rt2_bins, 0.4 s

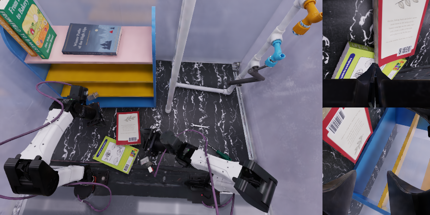R 200 34 134, 25 87 -43, 14 41 90, 47. L 243 236 126, 22 -31 -92, 21 -91 36, 0. Camera -28 -41 903, 44 0 -90, 4 -100 2

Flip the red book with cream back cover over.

0 129 128 110 116 114 135 136 125 124 111 125 136 127 255
